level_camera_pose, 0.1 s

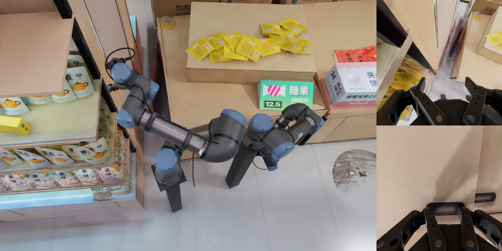R 542 1994 965, -30 1 95, -95 0 -30, 49. L -316 1122 797, -19 88 42, 91 0 42, 87. Camera 2463, 0 89 46, 100 0 0
R635999491470501595405500470049 L421781449481588542591500542087

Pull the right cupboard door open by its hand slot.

R636999488466500594406500466056
